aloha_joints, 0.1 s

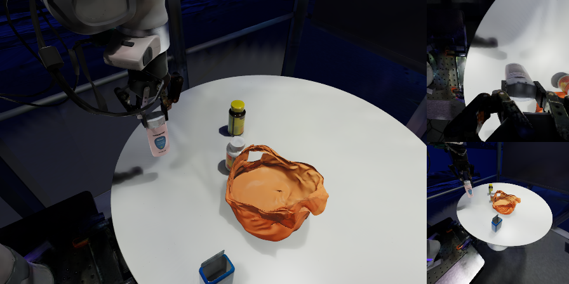R joints -4 -20 12 -138 7 114 97, 414 67 202, -5 0 -100, 100 -3 -5, 44. Camera 268 -398 617, 37 58 -72, 84 -54 0
[-0.077, -0.342, 0.208, -2.401, 0.120, 1.985, 1.688, 0.50]

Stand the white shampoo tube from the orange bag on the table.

[-0.041, -0.433, 0.250, -2.574, 0.162, 2.120, 1.740, 0.05]
